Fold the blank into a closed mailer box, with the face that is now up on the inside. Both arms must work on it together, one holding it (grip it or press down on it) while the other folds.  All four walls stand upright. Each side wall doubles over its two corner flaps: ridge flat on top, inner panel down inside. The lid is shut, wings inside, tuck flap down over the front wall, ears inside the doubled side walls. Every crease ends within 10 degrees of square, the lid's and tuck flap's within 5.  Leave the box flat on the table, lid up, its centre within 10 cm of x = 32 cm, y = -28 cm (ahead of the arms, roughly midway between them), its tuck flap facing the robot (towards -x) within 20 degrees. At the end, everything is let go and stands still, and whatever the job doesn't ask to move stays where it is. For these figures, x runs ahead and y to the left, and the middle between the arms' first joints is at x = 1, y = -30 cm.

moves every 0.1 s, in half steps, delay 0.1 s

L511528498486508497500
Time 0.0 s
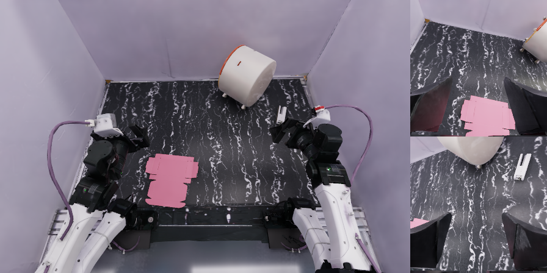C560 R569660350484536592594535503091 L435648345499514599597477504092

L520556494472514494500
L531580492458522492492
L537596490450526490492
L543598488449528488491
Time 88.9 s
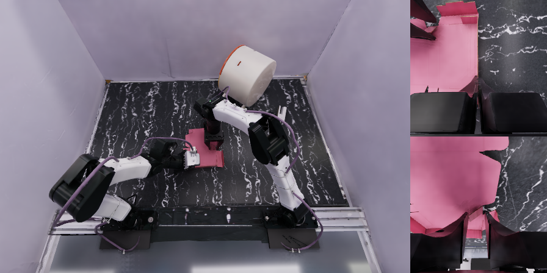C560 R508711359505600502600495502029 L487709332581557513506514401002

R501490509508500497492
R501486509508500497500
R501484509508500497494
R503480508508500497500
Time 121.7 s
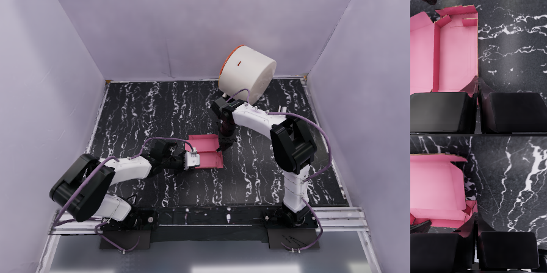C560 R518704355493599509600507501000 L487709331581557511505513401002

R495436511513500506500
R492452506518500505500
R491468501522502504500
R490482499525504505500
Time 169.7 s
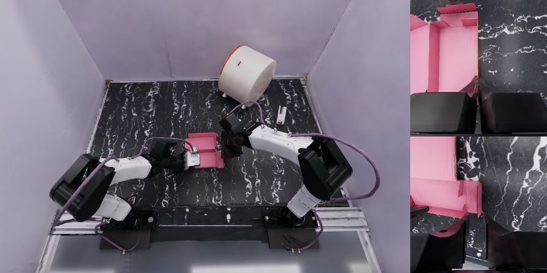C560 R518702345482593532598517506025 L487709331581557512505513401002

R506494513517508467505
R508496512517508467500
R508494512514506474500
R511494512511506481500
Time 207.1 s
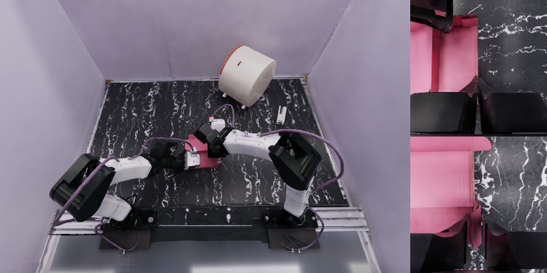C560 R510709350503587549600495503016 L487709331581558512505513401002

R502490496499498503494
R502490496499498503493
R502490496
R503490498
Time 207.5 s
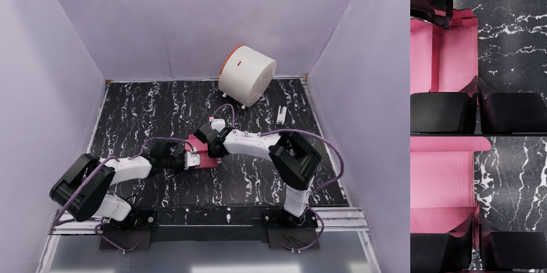C560 R510709350504587549600494503004 L487709331581558512505513401002

R501488497
R501490497
R501490497
R499494498
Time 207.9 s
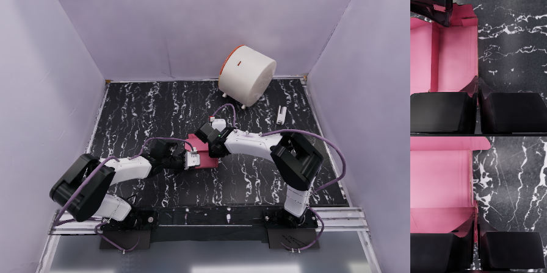C560 R510708350502587549600496503004 L487709331581558512505513401002

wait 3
R500500500
R500504500
R500508500
R500510500
R500510500
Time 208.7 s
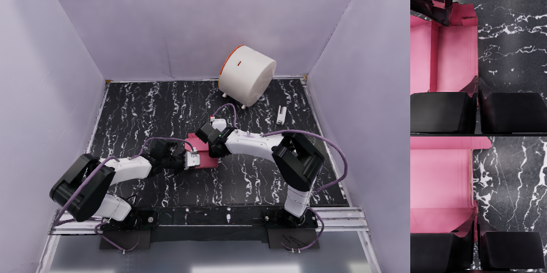C560 R510708350502587549600496504004 L487709331581558512505513401001

R500508500
R500508500
R500508500
R500508500
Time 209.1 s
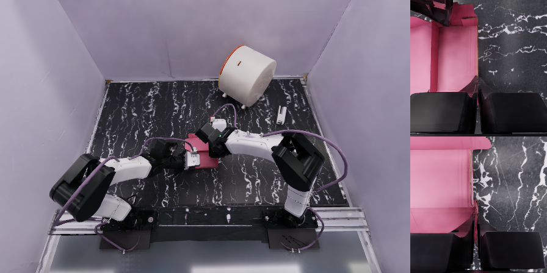C560 R510708350502587549600496504004 L487709331581558512505513401001

R500506500
R500506500
R500506500
R499504498
R499504498
R500504500
R500504500
R500504500
R500504500
R500504500
R500504500
hold
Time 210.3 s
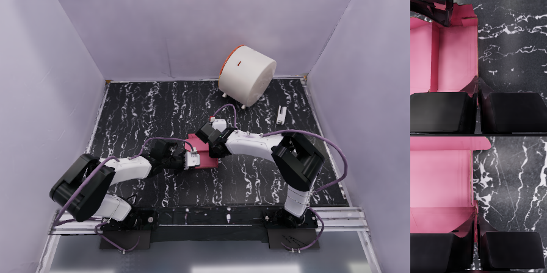C560 R510709350501587549600496504004 L487709331581558512505513401002

hold
R503500501500502500509
R503498501500502500509
R503498501500502500518
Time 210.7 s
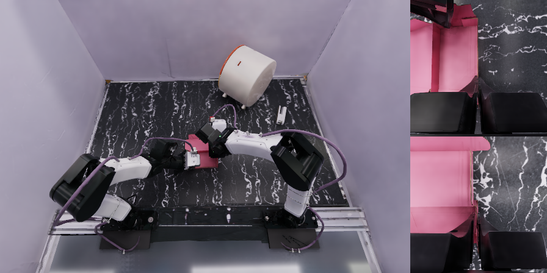C560 R510709350502587549600496504012 L487709331581558512505513401002

R502498499500500500512
R502498499500500500509
hold
hold
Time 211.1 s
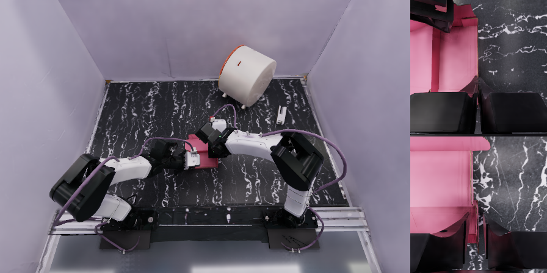C560 R510709350502587549600496504024 L487709331581558512505513401002

hold
R503488493502500511500 L501498502496500501500
R501478487506502520500 L501498502493500500500
R499466484508502531507 L501498502490500499500
R484444494515502540507 L501500502487500499500
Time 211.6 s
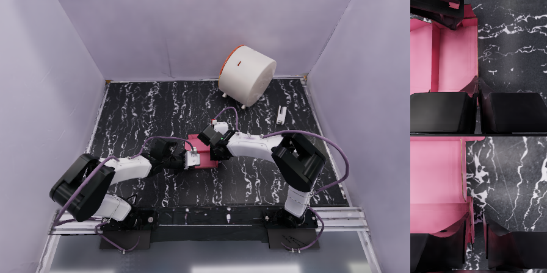C560 R513711346500588548600498504026 L487709331581558510505511401002

R477436501518502545508 L501498504489500498500
R474438501518502548500 L501498504487500499500
R474452505513502537500 L502498503492500498500
R473464511511502527500 L502498503
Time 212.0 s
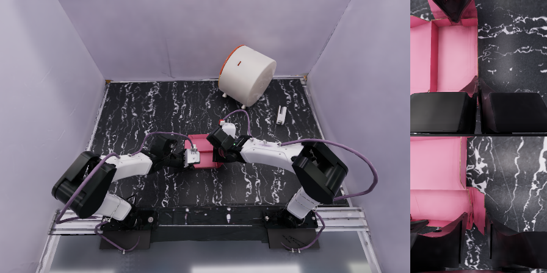C560 R514705344487584552599514503034 L487709331581558507505505400002

R462472516508502519500 L502498503
R457480512507500514500 L502498503
R452482511506500513500 L502498503
R445482511507500510500 L502498503
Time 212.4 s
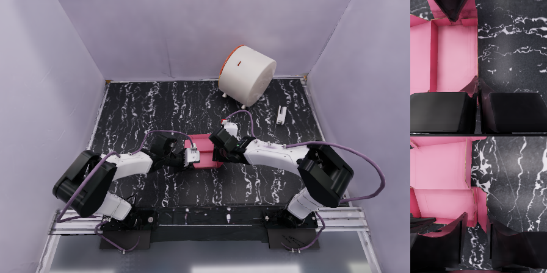C560 R512704344484583553598518501034 L487709331581558506505504400002

R437480513507500510500 L504498502
R435476514509500511500
R451476516508502509500
R467478515507502507500
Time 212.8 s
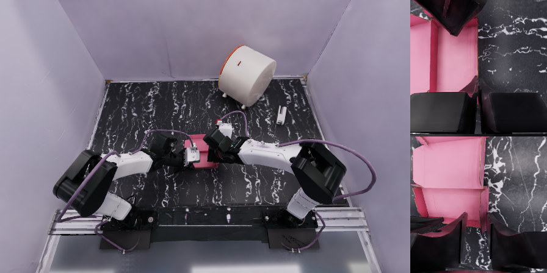C560 R506704344483583553598519503034 L487709331581558506505503400002

R485474517507502507494
R494468516508502509494
R499466517508502509495
R496464515508500509500 L501498504
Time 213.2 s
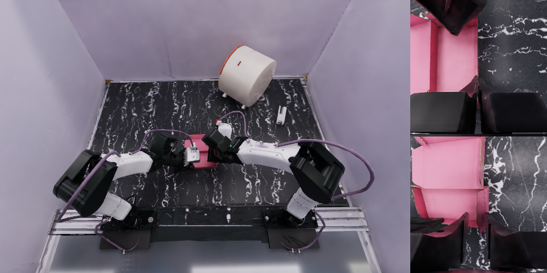C560 R507704344484583553598518502029 L487709331581558506505503400002

R501466512510500501500
R507472510513500491500
R509476511513500487500
R513476513516500480494
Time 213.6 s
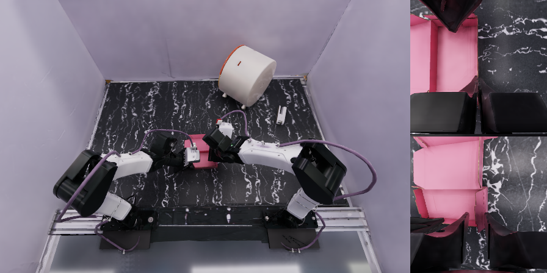C560 R509704344486583554599516501029 L487709331581558506505503400002

R511476512518498476494
R506474513518498476500
R503476515515498483500
R503482515511500488500
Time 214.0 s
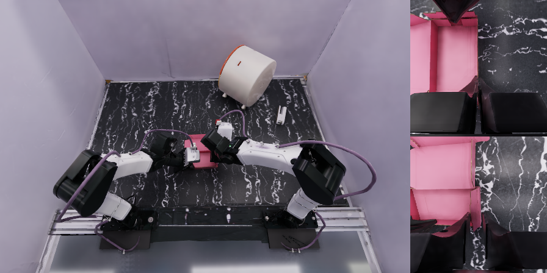C560 R510703344493582557600507502023 L487709331581558506505503400002

R500484514509500492500
R494484513508500494500
R492484513508498497500
R490482514508498497500
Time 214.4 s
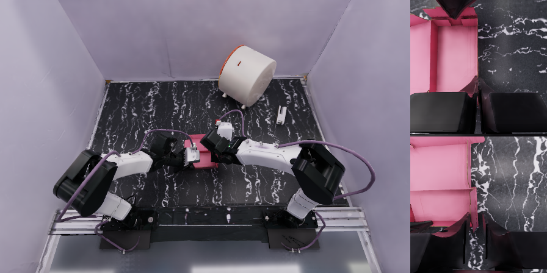C560 R512703345496581558600504501023 L487709331581558506505503400002

R491484511506498498500
R493490507
R498498501
R502502499
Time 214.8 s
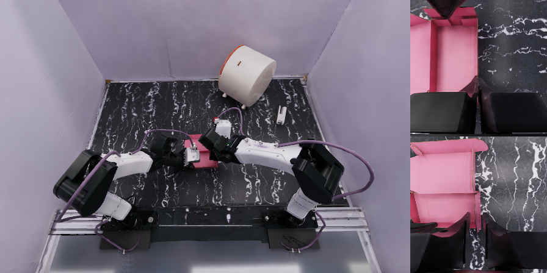C560 R510700346496580560600504502023 L487709331581558506505503400002

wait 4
R497508499499500503500
R497514499501500504500
R490514499
R484514498
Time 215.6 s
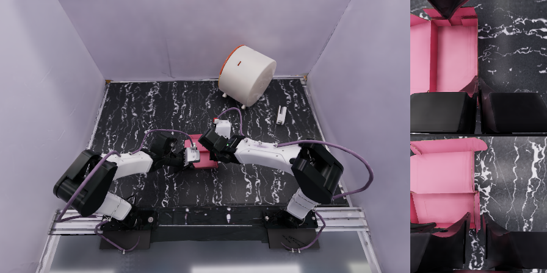C560 R510701346496580561600503502023 L487709331581558506505503400002

R481514496
R477510498
R475504502502502506500
R473500506503504508500
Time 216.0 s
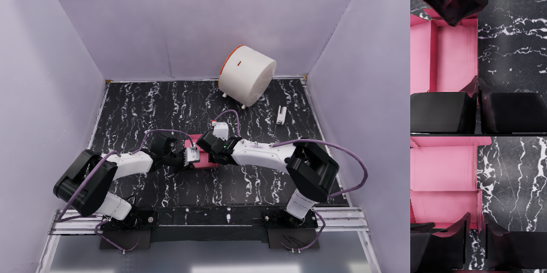C560 R509704345497581559600501504023 L487709331581558506505503400002

R471498507504504509500
R471500507504504509500
R476502507504504509500
R479504509504504509500
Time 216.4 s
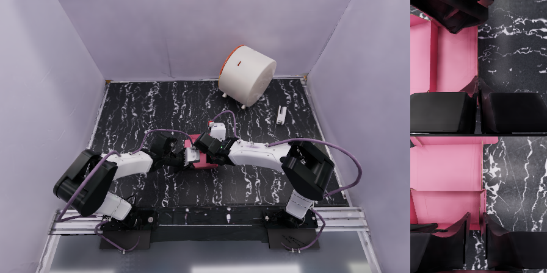C560 R506705345496581559600501505023 L487709331581558506505503400002

R484506508503506508500
R484506508504504509500
R484506506503504508500
R484504506501504509500
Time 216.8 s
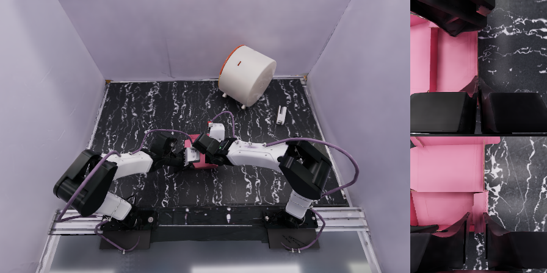C560 R506705345497580560600501504023 L487709331581558506505503400001

R486504504501504509500
R488502503501504509500
R488502503501504509500
R489502502501504509500
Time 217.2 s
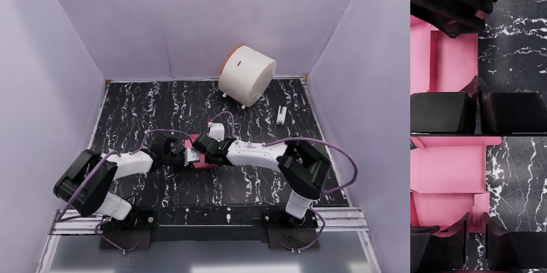C560 R505705346496580560600502504023 L487709332581558506505504400002

R491502501500502507500
R496502501
R499504498
R501504497
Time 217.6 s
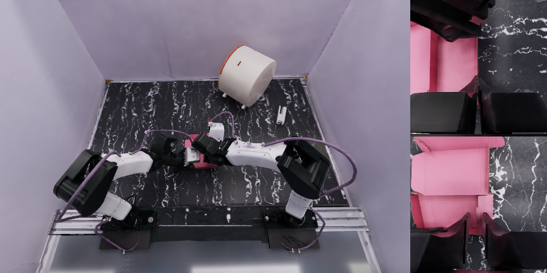C560 R504705346495579561600505502023 L487709332581558506505504400002

R504504495
R504506495
R506506494
R504504495
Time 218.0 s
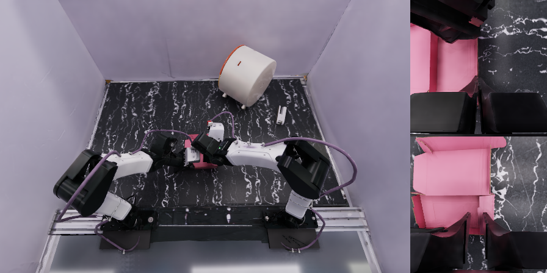C560 R503705346494579561600506503023 L487709332581558506505504400002

R505504497
hold
hold
hold
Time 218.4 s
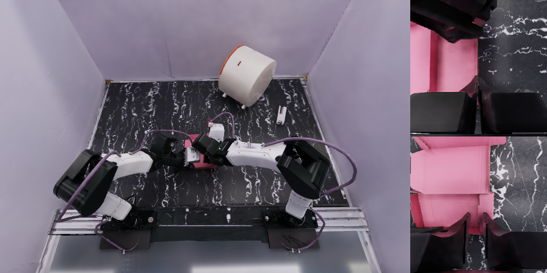C560 R504706346494580560600505503023 L487709332581558506505504400002

hold
hold
R501488502502500496500
R503480501500500493500
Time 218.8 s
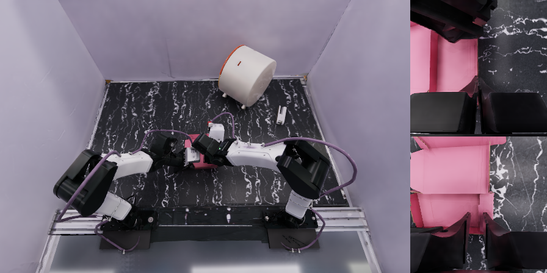C560 R504706346494580560600505503023 L487709332581558506505504400002

R503472501501500490500
R502462503502500489500
R507460507504500492500
R519466507504500492500
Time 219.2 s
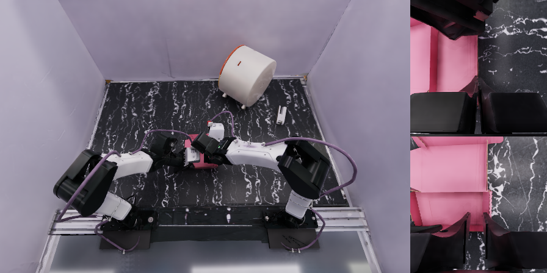C560 R504704345497581559600502503023 L487709332581558506505504400002

R525472505506500494500
R527472508507502496500
R530474509508502497500
R534480508505502497500
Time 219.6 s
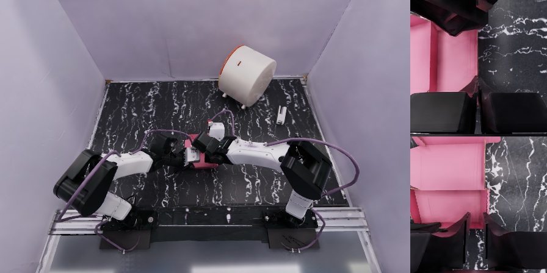C560 R506703344497581558600501503023 L487709332581558506505504400002

R530488509505500497500
R519492511506500498500
R508498509507500500500
R502502511508500502500
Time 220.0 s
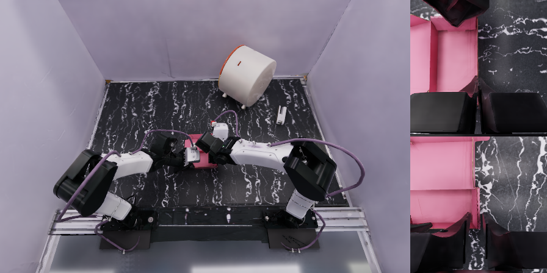C560 R510705344499582558600499503023 L487709332581558506505504400002

R499504513508500502500
R499506513508500502500
R499504513507500500500
R501508512506500498500
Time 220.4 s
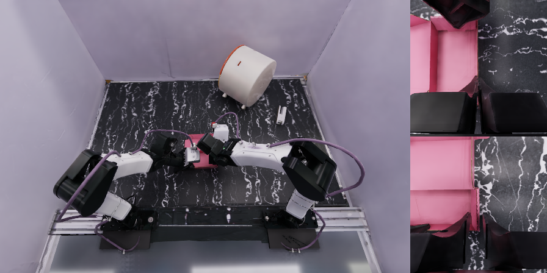C560 R510706344498581559600501503023 L487709332581558506505504400002

R501512512
R502516511
R504514509
R504508509
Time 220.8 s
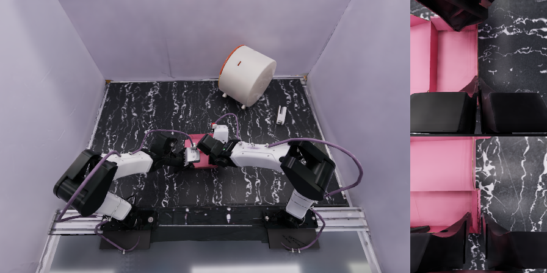C560 R510708344498581559600501503023 L487709332581558506505504400002

R504502509
R505502511
R506502508
R504502507
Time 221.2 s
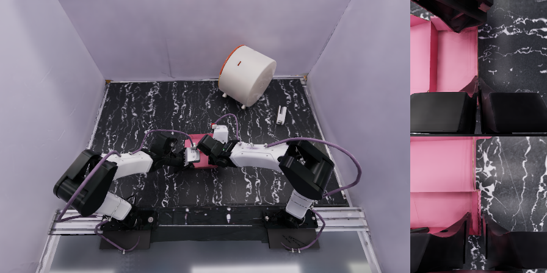C560 R509709345498580560600501503023 L487709332581558506505504400002

R505500504
R504500502
hold
hold
